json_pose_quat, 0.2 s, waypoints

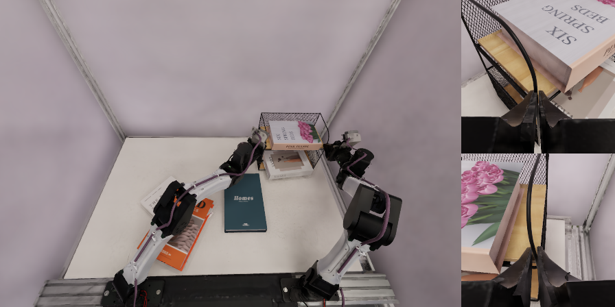R 530 -473 192, 99 15 -3, 15 -99 -1, 6. L 521 -183 192, 77 -64 -3, -64 -77 0, 4. Camera -68 1 836, 64 -4 -77, -2 -100 3
{"right": {"position": [0.530, -0.473, 0.192], "rotation": [0.055, -0.715, -0.051, -0.695], "gripper": 0.006}, "left": {"position": [0.521, -0.183, 0.192], "rotation": [0.238, 0.676, -0.245, 0.653], "gripper": 0.004}}

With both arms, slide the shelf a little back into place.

{"right": {"position": [0.530, -0.472, 0.192], "rotation": [0.057, -0.715, -0.053, -0.695], "gripper": 0.036}, "left": {"position": [0.521, -0.182, 0.192], "rotation": [0.231, 0.679, -0.246, 0.652], "gripper": 0.000}}
